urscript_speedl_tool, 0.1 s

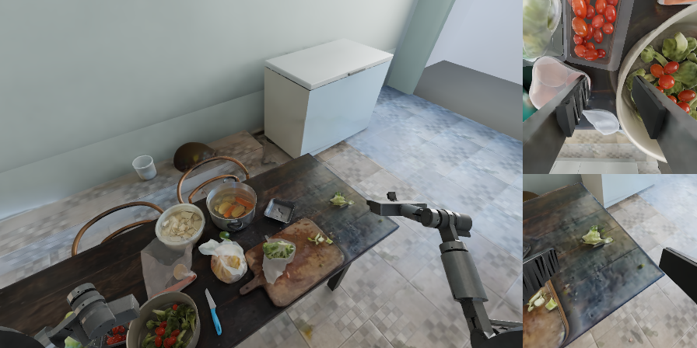R 499 825 650, -1 68 73, 100 1 1, 96. L -470 938 214, -10 100 -2, 90 10 42, 40. Base. Camera 1091, 0 71 71, 100 0 0

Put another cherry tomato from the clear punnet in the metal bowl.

speedl(in_tool([0.000, 0.000, 0.000, 0.00, 0.00, 0.00]), a=5) # right
rq_move(0) # right
speedl(in_tool([0.069, -0.139, 0.129, 0.05, 0.02, 0.62]), a=5) # left
rq_move(148) # left
set_base([0.000, 0.000, 0.00])
